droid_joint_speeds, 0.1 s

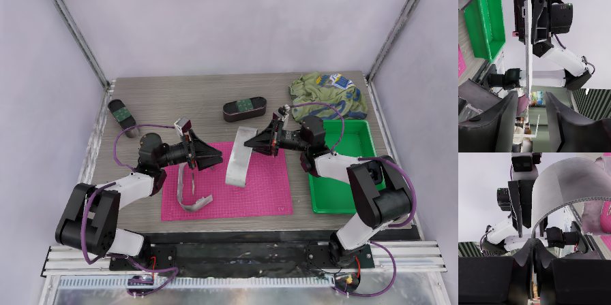R joints 18 93 40 49 -57 88, 296 -33 211, 24 97 -4, -4 -3 -100, 2. L joints -16 81 29 51 59 -89, 252 61 217, 26 -96 -2, 2 -2 100, 33. Camera -164 7 962, 49 2 -87, 0 -100 -3

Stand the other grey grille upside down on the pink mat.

[0.00, -0.01, -0.03, 0.02, 0.01, 0.01, 1.00, 0.00, 0.00, 0.00, 0.00, 0.00, 0.00, 0.62]
